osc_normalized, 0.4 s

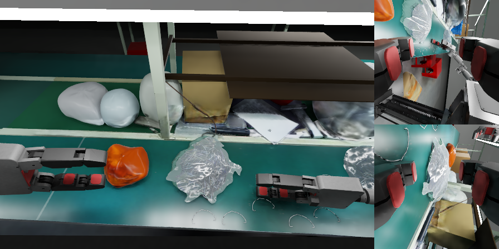R 444 -282 72, 22 94 -26, -4 27 96, 106. L 405 261 258, 19 -93 -33, 1 -33 94, 106. Base. Head 0 46. Camera 137 1 741, 69 0 -72, 1 -100 0

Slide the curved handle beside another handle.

[-0.084, 0.012, 0.000, 0.000, 0.000, 0.000, -1.00, 0.000, 0.000, 0.000, 0.000, 0.000, 0.000, -1.00, 0.000, 0.000, 0.000, 0.000, 0.000]
